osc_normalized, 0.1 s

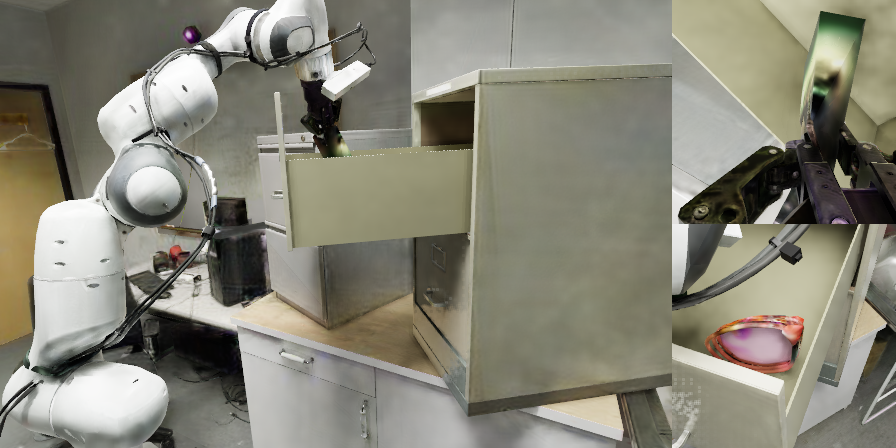R 619 -36 660, 47 21 -86, -88 17 -44, 20. Camera -170 -598 659, 80 55 -23, 56 -83 -5

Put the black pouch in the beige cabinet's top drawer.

[-0.043, 0.020, -0.091, 0.060, 0.077, 0.063, 0.99]
